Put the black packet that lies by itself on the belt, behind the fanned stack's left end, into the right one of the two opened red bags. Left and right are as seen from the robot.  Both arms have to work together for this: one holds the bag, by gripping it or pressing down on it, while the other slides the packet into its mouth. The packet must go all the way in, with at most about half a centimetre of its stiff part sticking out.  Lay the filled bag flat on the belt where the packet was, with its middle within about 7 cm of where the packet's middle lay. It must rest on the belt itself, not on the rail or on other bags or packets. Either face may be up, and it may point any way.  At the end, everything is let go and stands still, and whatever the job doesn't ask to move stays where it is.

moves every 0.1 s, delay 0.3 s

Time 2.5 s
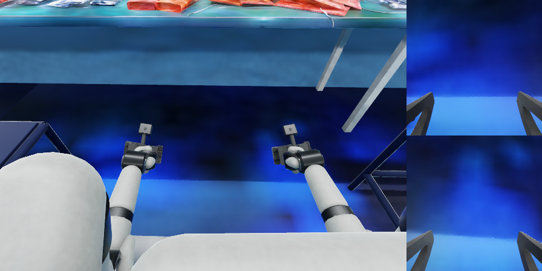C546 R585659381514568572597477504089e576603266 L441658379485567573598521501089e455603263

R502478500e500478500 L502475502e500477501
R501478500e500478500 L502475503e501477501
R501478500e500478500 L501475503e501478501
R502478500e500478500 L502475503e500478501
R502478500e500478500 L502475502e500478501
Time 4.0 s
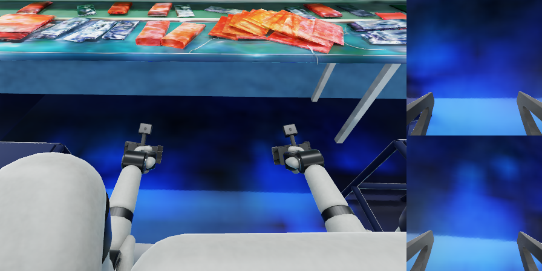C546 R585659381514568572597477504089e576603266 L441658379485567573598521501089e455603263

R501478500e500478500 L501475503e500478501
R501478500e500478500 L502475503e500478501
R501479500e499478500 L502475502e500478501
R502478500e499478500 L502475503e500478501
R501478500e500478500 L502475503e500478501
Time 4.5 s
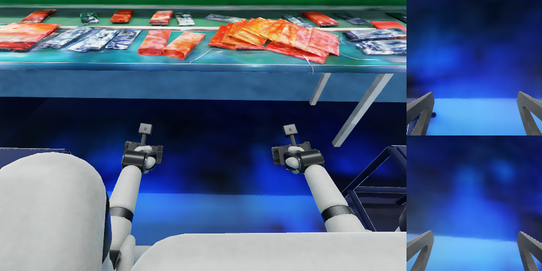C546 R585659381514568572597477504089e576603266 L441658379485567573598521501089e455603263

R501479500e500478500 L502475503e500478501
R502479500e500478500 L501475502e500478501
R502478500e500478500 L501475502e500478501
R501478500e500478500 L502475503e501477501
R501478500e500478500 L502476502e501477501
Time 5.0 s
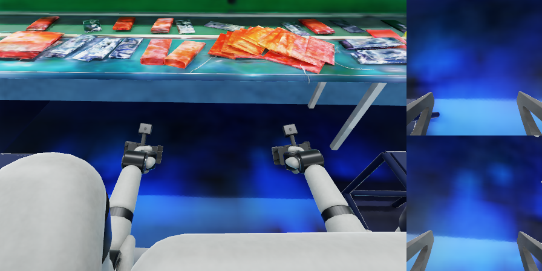C546 R585659381514568572597477504089e576603266 L441658379485567573598521501089e455603263

R501478500e500478500 L502475503e500478501
R501478500e500478500 L501475503e500478501
R502478500e500478500 L501475502e500478501
R502478500e500478500 L502475502e500478501
R501484500e500484500 L502481502e500484501
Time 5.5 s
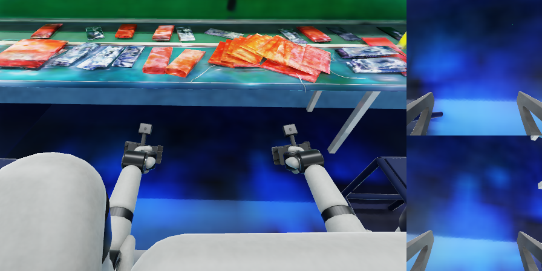C546 R585659381514568572597477504089e576603266 L441658379485567573598521501089e455603263

R501491500e499491500 L501489502e500491501
R501497500e499496500 L501495502e501496501
Re499498500 L502496502e501497501
Re499498500 L502497502e501497501
R502499499e500498500 L502497502e501498501
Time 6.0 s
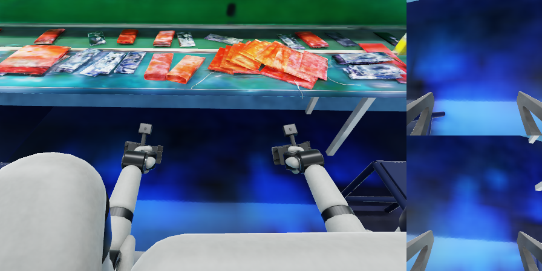C546 R585659381514568572597477504089e576603266 L441658379485567573598521501089e455603263

L501497502
L500497501
L500498501
L501498501
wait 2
R500492500e500492500 L500492500e500492500
R500485500e500485500 L500485500e500485500
R500480500e500480500 L500480500e500480500
R500479500e500478500 L500478500e500478500
R500478500e500478500 L500478500e500478500
R500479500e500478500 L500478500e500478500
R500479500e500478500 L500478500e500478500
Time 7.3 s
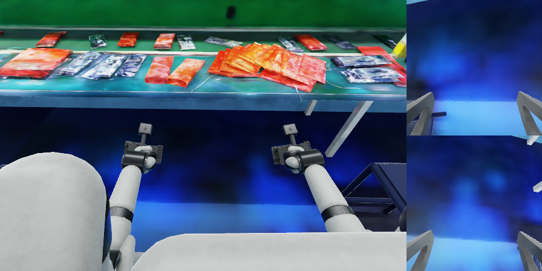C546 R585659381514568572597477503089e576603266 L441658379485567573598521501089e455603263

R500479500e500478500 L500478500e500478500
R500479500e500478500 L500478500e500478500
R500478500e500478500 L500478500e500478500
R500479500e500478500 L500478501e500478500
R500479500e500478500 L500478500e500478500
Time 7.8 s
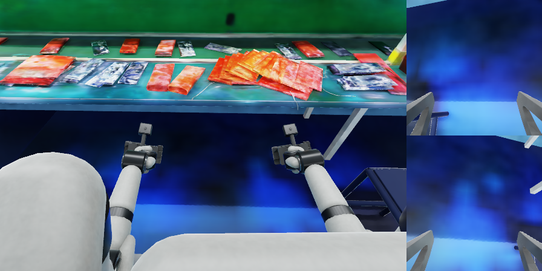C546 R585659381514568572597477503089e576603266 L441658379485567573598521501089e455603263

R500479500e500478500 L500479500e500478500
R500478500e500478500 L500478500e500478500
R500478500e500478500 L500478500e500478500
R500478500e500478500 L500479500e500478500
R500479500e500478500 L500479500e500478500
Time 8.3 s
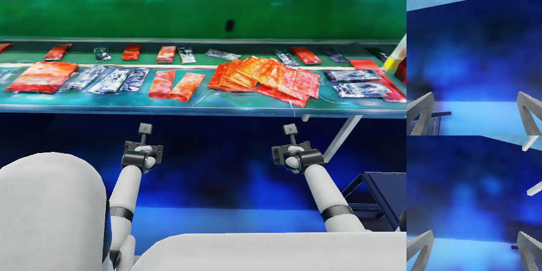C546 R585659381514568572597477503089e576603266 L441658379485567573598521501089e455603263

R500479500e500478500 L500479499e500478500
R500478500e500478500 L500479500e500478500
R501478500e500478500 L500479500e500478500
R500478500e500478500 L500478500e500478500
R499479500e500478500 L500478500e500478500
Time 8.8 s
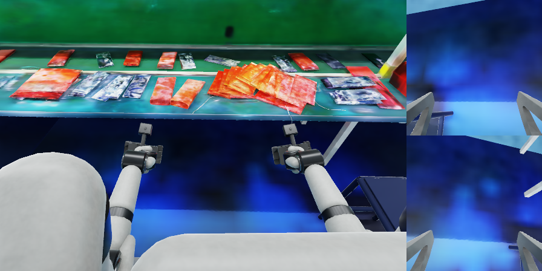C546 R585659381514568572597477503089e576603266 L441658379485567573598521501089e455603263

R500478500e500478500 L500479499e500478500
R500478500e500478500 L500479499e500478500
R500479500e500478500 L500479500e500478500
R500479500e500478500 L500478500e501478500
R500479500e500478500 L500479500e500478500
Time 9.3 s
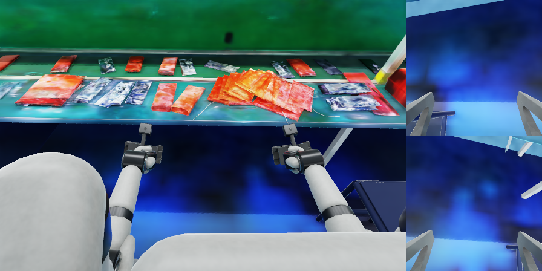C546 R585659381514568572597477503089e576603266 L441658379485567573598521501089e455603263

R500479499e500478500 L501479500e500478500
R501479500e501478500 L500479500e500478500
R500479500e500478500 L500478500e500478500
R500478500e500478500 L500478500e500478500
R500478500e500478500 L500479500e500478500
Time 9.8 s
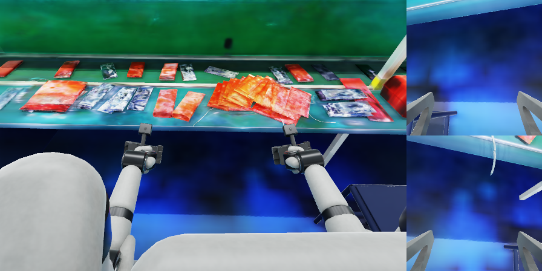C546 R585659381514568572597477503089e576603266 L441658379485567573598521501089e455603263

R500478500e500478500 L500479500e500478500
R500478500e500478500 L500479500e500478500
R500479500e500478500 L500479500e500479500
R499479500e500478500 L500478500e500479500
R499478500e500478500 L500478500e500478500
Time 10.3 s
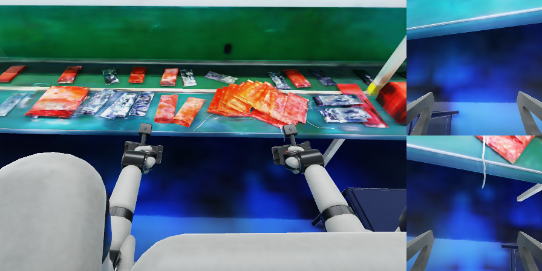C546 R585659381514568572597477503089e576603266 L441658379485567573598521501089e455603263

R500478500e500478500 L500479499e500478500
R500478500e500478500 L499479499e500478500
R500478500e500478500 L500479500e500478500
R500478500e500478500 L500478500e500478500
R500478500e500478500 L500478500e500478500
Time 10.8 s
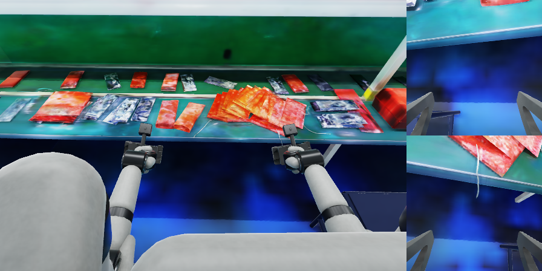C546 R585659381514568572597477503089e576603266 L441658379485567573598521501089e455603263

R500478500e500478500 L500479500e500478500
R500478500e500478500 L500479500e500478500
R500483500e500483500 L500483500e500483500
R500490500e500490500 L500490500e500490500
R500496500e500495500 L500496500e501495500
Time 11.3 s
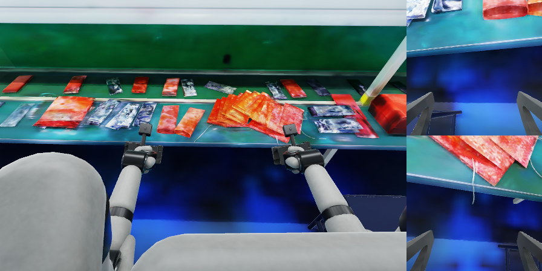C546 R585659381514568572597477503089e576604266 L441658379485567573598521501089e455604263

Re500497500 Le501497500
Re500497500 Le501497500
R502500499e500497500 Le501497500
R502500499
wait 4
B505498501
B509496502
B513493503
B516491504
B517490504
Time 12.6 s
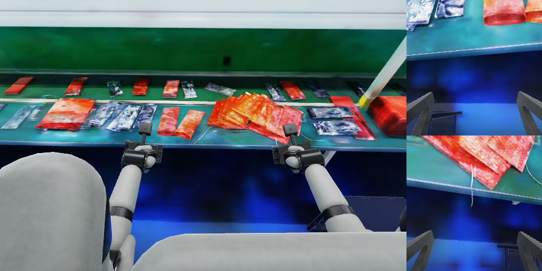C546 R585659381514568572597477503089e577603266 L441657380485566573598521501089e456603264

B517490504
B517491505
B517491505
B517491504
B517491504
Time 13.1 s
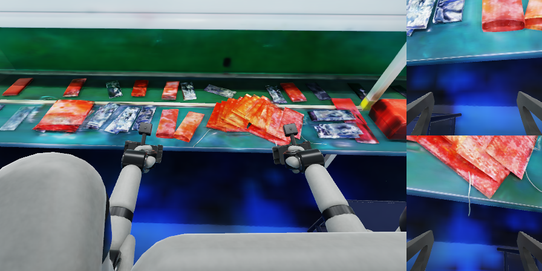C546 R585659381514568572597477503089e576603266 L441657380485566573598521501089e455603263

B517490504
B517490505
B517490505
B517490505
B517491504
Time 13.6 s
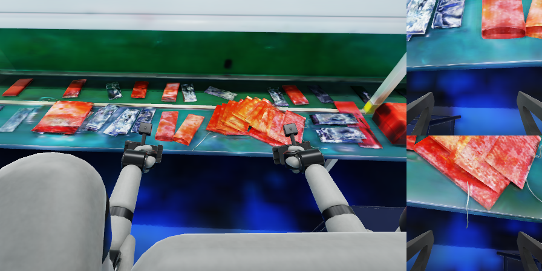C546 R585659381514568572597477503089e576603266 L441657380485566573598521501089e455603263

B517491504
B517491505
B517490505
B517490505
B517490504
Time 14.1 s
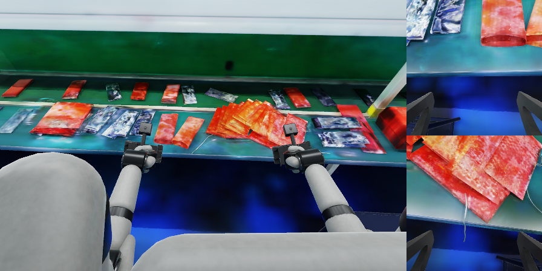C546 R585659381514568572597477503089e576603266 L441657380485566573598521501089e455603263

B516490504
B516491504
B516491505
B517491505
B517490505
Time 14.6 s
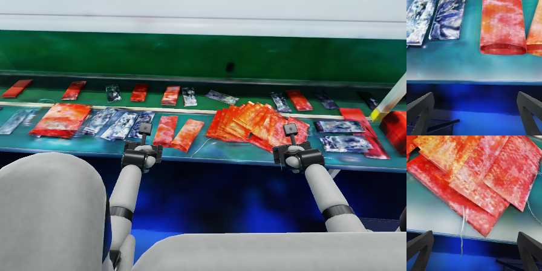C546 R585659381514568572597477503089e576603266 L441657380485566573598521501089e455603263

B517490505
B517490504
B517490504
B517491504
B517491504
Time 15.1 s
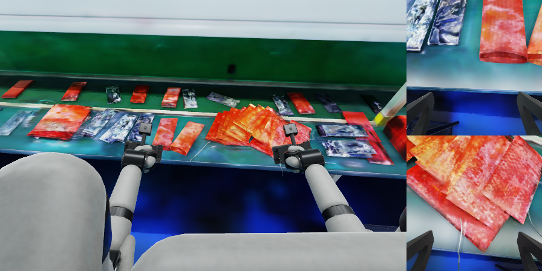C546 R585659381514568572597477503089e576603266 L441657380485566573598521501089e455603263

B517491505
B517490505
B517490505
B517490504
B517490504
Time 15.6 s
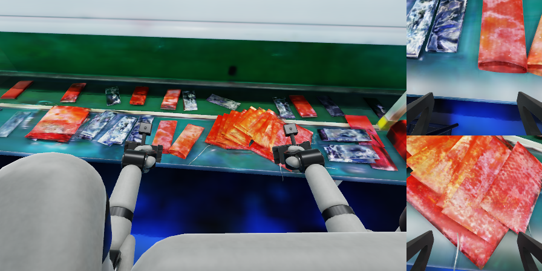C546 R585659381514568572597477503089e576603266 L441657380485566573598521501089e455603263

B516491504
B516491505
B516491505
B517490505
B517490504
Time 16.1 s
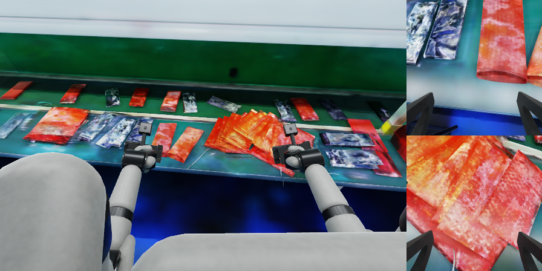C546 R585659381514568572597477503089e576603266 L441657380485566573598521501089e455603263

B517490504
B517490504
B517490505
B517491505
B517491505
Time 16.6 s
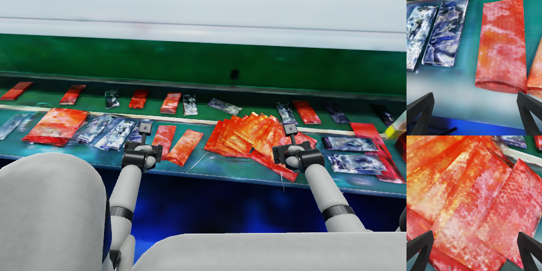C546 R585659381514568572597477503089e576603266 L441657380485566573598521501089e455603263

B517491504
B516490504
B516490504
B516490505
B517490505
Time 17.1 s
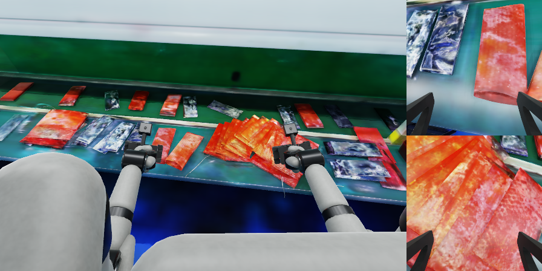C546 R585659381514568572597477503089e576603266 L441657380485566573598521501089e455603263

B517490505
B517491505
B517491504
B517491504
B517490504
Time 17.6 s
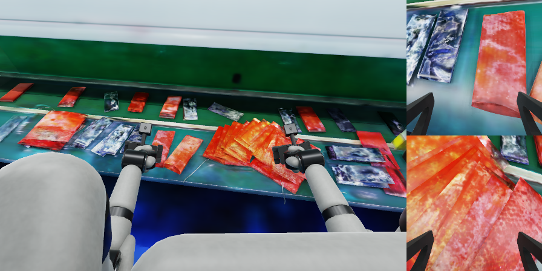C546 R585659381514568572597477503089e576603266 L441657380485566573598521501089e455603263

B517490505
B516490504
B516490504
B516491505
B517491505
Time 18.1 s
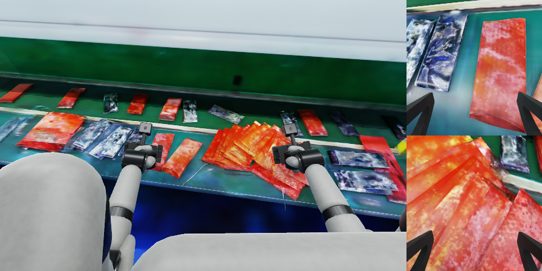C546 R585659381514568572597477503089e576603266 L441657380485566573598521501089e455603263

B517491505
B517490505
B517490504
B517490504
B517490504
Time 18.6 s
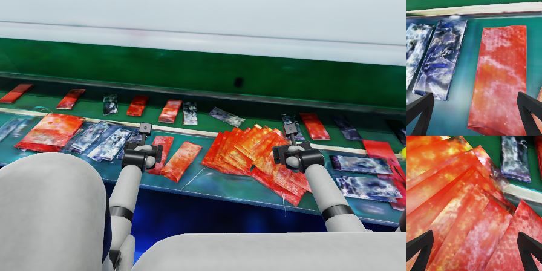C546 R585659381514568572597477503089e576603266 L441657380485566573598521501089e455603263

B517490504
B516490505
B516490505
B516491505
B517491505
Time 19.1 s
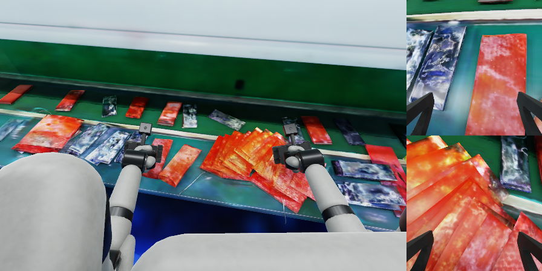C546 R585659381514568572597477503089e576603266 L441657380485566573598521501089e455603263

B517491504
B517490504
B517490504
B516490504
B516490505
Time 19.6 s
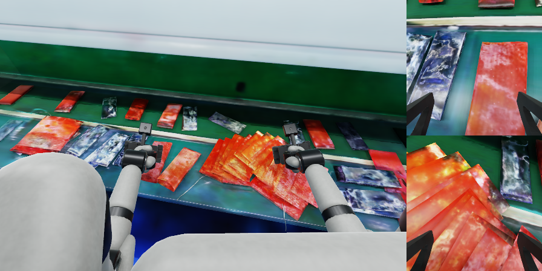C546 R585659381514568572597477503089e576603266 L441657380485566573598521501089e455603263

B516491505
B517491505
B517491505
B517490504
B517490504
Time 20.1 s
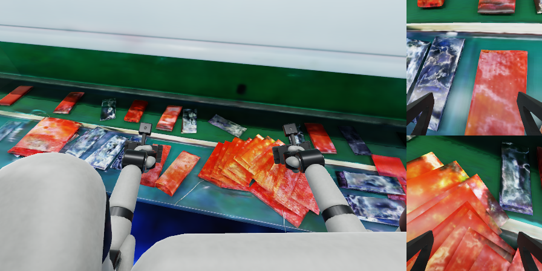C546 R585659381514568572597477503089e576603266 L441657380485566573598521501089e455603263

B517490504
B517490505
B516490505
B516490505
B516491504
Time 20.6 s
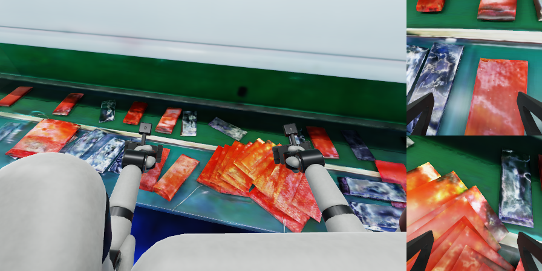C546 R585659381514568572597477503089e576603266 L441657380485566573598521501089e455603263

B517491504
B517491504
B517490505
B517490505
B516490505
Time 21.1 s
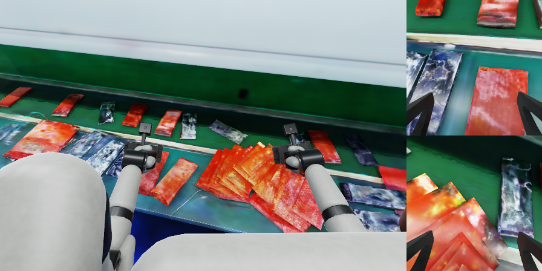C546 R585659381514568572597477503089e576603266 L441657380485566573598521501089e455603263

B516490505
B516490504
B517490504
B517491504
B517491505
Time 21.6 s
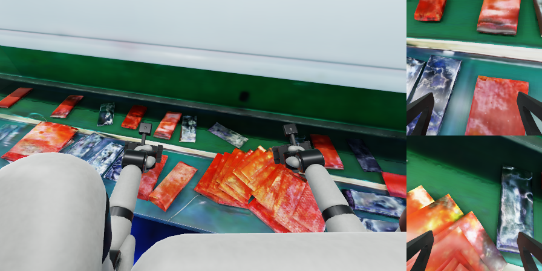C546 R585659381514568572597477503089e576603266 L441657380485566573598521501089e455603263

B516491505
B516490505
B516490504
B517490504
B517490504
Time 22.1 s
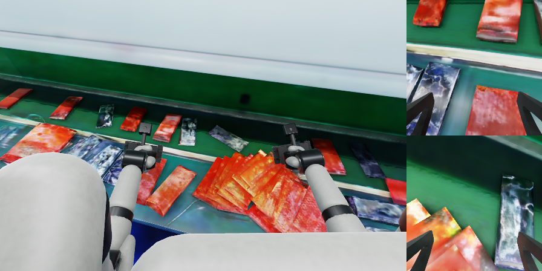C546 R585659381514568572597477503089e576603266 L441657380485566573598521501089e455603263

B517490505
B516491505
B516491505
B516491504
B517490504
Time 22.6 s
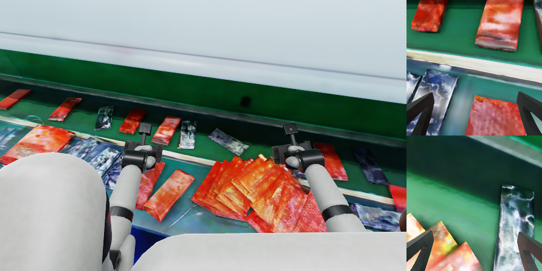C546 R585659381514568572597477503089e576603266 L441657380485566573598521501089e455603263

B517490505
B517490505
B517490505
B516490504
B516490504
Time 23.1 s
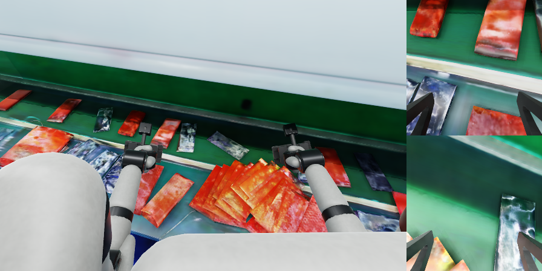C546 R585659381514568572597477503089e576603266 L441657380485566573598521501089e455603263

B516490504
B516491505
B517491505
B517491504
B517490504
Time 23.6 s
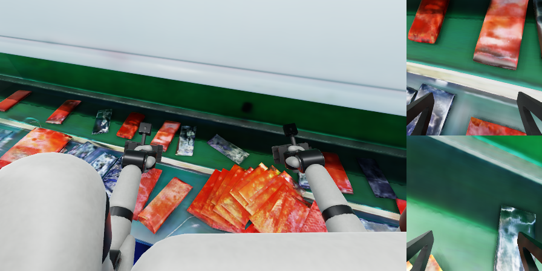C546 R585659381514568572597477503089e576603266 L441657380485566573598521501089e455603263

B516490505
B516490505
B516490505
B516491504
B517490504
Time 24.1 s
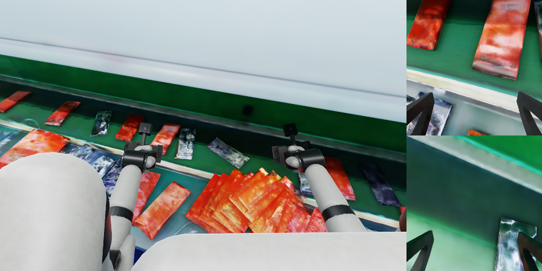C546 R585659381514568572597477503089e576603266 L441657380485566573598521501089e455603263

B517490504
B517490505
B517490505
B516491505
B516491504
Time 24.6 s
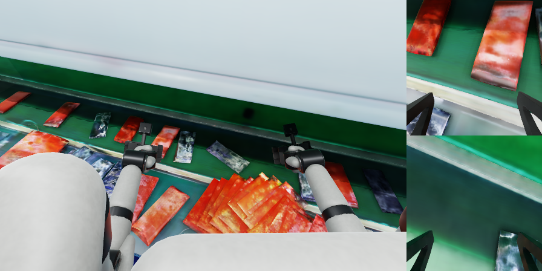C546 R585659381514568572597477503089e576603266 L441657380485566573598521501089e455603263

B516491504
B516490505
B517490505
B512492503
B508495502
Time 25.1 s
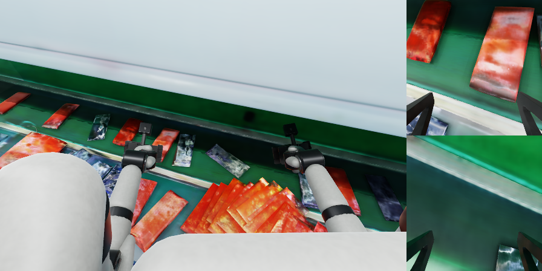C546 R585659381514568572597477503089e576603266 L441657380485566573598521501089e455603263

hold
hold
hold
hold
R484500500499495502500 L506501486497504499500
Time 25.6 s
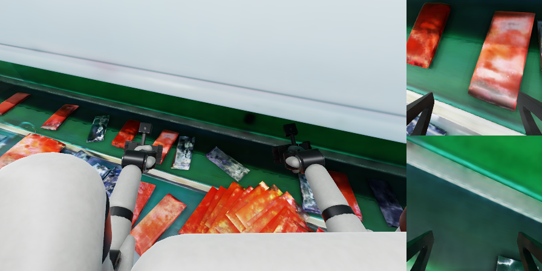C546 R585659382514568572597477503089e576603266 L441657380485566573598521501089e455603262

R469502501499489503500 L512503472495509499500
R463503501499487504500 L513508467494510499500
R464502501499488504500 L513514462492510498500
R465500502499487504500 L514511462492510498500
R464499502499487504500 L514507467494510499500
R465499502499488504500 L514508467494510498500
R464501502499487504500 L514509463493511498500
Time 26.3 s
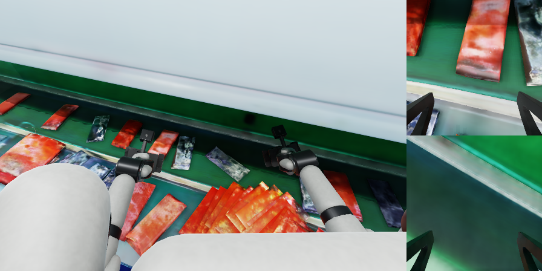C546 R572661381499571571596482520089e578603266 L446657368496572570597519487089e449604253

R465501502499487503500 L513509465493510499500
R467502501499488503500 L512508465493509499500
R465501501499487503500 L515507464493510498500
R466501501499487503500 L514507465493510498500
R464500502500487504500 L512509464492510499500
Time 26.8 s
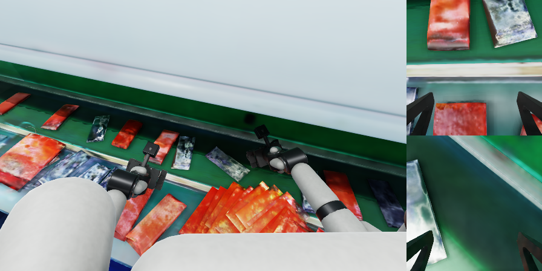C546 R553661381478571567591490541089e578601269 L453660353509578562594514469089e441601242

R465500502500488504500 L512507465493510499500
R466501501499489503500 L511506468494509498500
R475498502499492502500 L507505479496505499500
R480497503500493502500 L504503484497504499500
R481498502500493502500 L506501485497505499500
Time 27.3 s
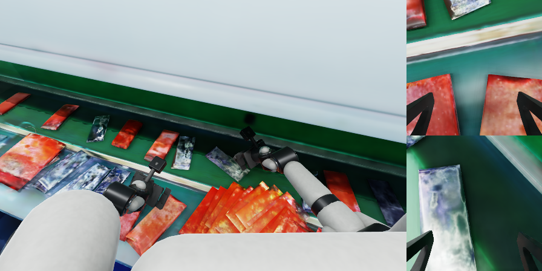C546 R537664380460571558580496560089e578598273 L462663335523584549587506450089e434597233

R479499500500494502500 L506502483496505499500
R480498500500495502500 L505502486497504499500
R484498501500495502500 L504502488498503499500
R486498501500495501500 L503502490498502500500
R487498500500496501500 L504501491498503499500e492491501
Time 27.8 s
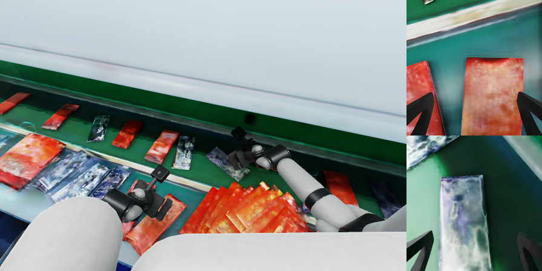C546 R530664381454571554575498566089e576597276 L464664329526586544583503445089e431594231

R486498500500496501500 L504500492499503499500e490490502
R486498500500496501500 L502501492499503500500
R488498500500497501500 L502500494
R491497500 L504500496
R494498500 L503500497
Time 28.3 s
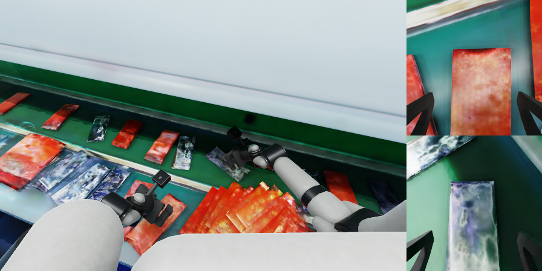C546 R526665381450571550571500571089e574596278 L465665324529587540581501441089e428591230

R494498500 L502500498
R494498500 L502500498
R494498500 L502500498
R496498500 L501500498
R498499499
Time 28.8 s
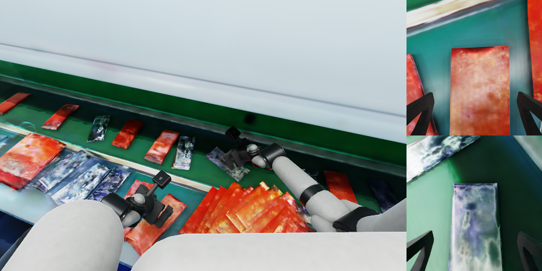C546 R525665381450571550570500571089e574596279 L465665324529587540580501440089e428590230

hold
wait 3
R503511501 L501508499
R506521502 L502516498500501500500
R507523502 L501519498
R506517503 L499515501
